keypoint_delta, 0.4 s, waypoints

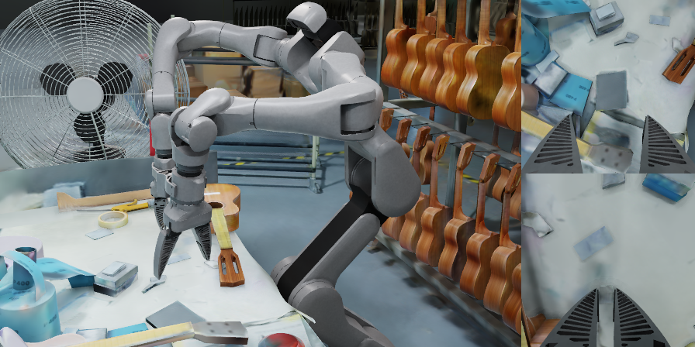R -273 802 1693, 0 100 0, -100 0 -3, 26. L -175 665 1228, -11 98 13, 76 0 65, 118. Base. Camera 853, 0 34 94, 100 0 0

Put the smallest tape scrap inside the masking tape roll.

R382489597495499501504499501 L500500500500500500500500500 B500500500
